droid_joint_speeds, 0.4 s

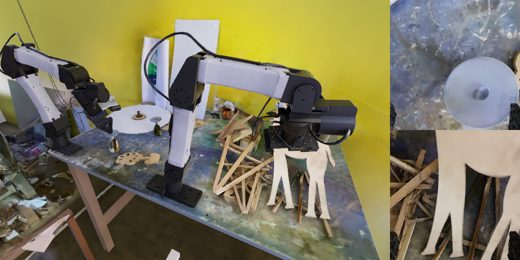R joints -82 99 92 -77 -35 -98, 142 -628 200, 58 -1 -82, 24 -95 18, 81. L joints -79 75 58 -66 -16 -59, 90 89 121, 29 -6 -95, -33 -94 -5, 84. Camera -400 -589 535, 78 38 -50, 44 -90 0

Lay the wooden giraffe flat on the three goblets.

[0.12, 0.02, -0.17, 0.29, 0.02, 0.15, 0.29, 0.36, -0.33, 0.06, -0.16, -0.03, 0.44, 0.11]
